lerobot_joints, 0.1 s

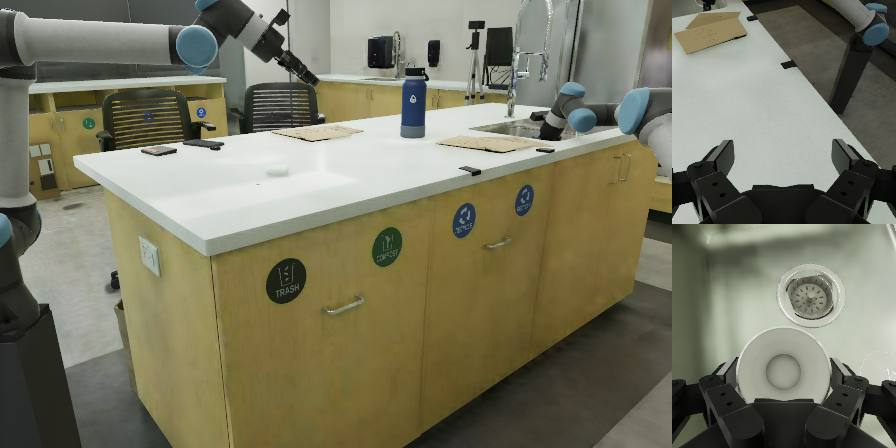R joints -179 -32 41 -123 -78 -25, 932 -649 -90, 39 21 -90, 47 -88 0, 77. L joints -258 -79 82 -143 -90 0, 289 171 242, 17 -75 -64, -97 -22 0, 85. Camera -981 119 325, 94 0 -33, -1 -100 -1
{"right_j1.pos": -178.8, "right_j2.pos": -32.4, "right_j3.pos": 41.3, "right_j4.pos": -122.6, "right_j5.pos": -78.2, "right_j6.pos": -24.8, "right_grip.pos": 91, "left_j1.pos": -257.5, "left_j2.pos": -79.2, "left_j3.pos": 82.2, "left_j4.pos": -143.2, "left_j5.pos": -89.6, "left_j6.pos": -0.1, "left_grip.pos": 100}

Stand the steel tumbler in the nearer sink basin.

{"right_j1.pos": -178.8, "right_j2.pos": -32.3, "right_j3.pos": 41.5, "right_j4.pos": -122.8, "right_j5.pos": -78.2, "right_j6.pos": -24.8, "right_grip.pos": 44, "left_j1.pos": -257.5, "left_j2.pos": -79.2, "left_j3.pos": 82.2, "left_j4.pos": -143.2, "left_j5.pos": -89.6, "left_j6.pos": -0.1, "left_grip.pos": 100}
